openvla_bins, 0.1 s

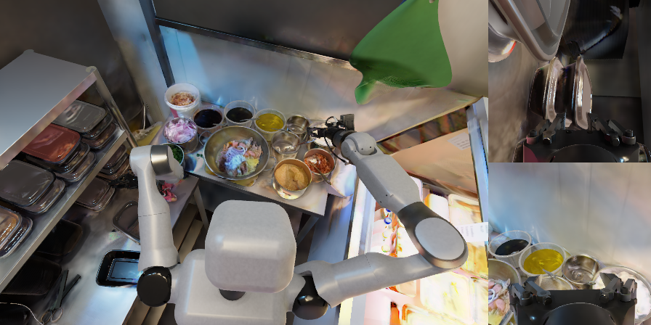R 312 -158 1095, -22 -35 91, 97 -18 16, 88. L -604 105 1154, -97 20 12, -21 -51 -83, 31. Camera 1141, 2 -54 -84

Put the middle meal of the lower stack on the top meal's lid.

128 128 128 128 128 128 255 126 128 128 128 128 128 92
